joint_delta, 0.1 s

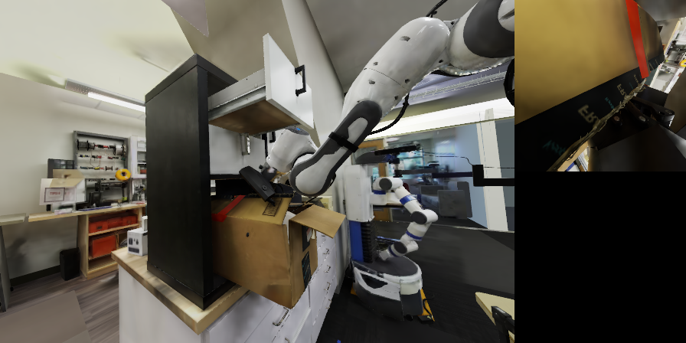R joints 33 25 -36 -111 -17 175 117, 775 1 263, 67 -21 -71, 73 -1 69, 0. Camera 380 524 370, 57 -82 5, -82 -57 -5

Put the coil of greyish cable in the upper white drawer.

R541465449456479528523499
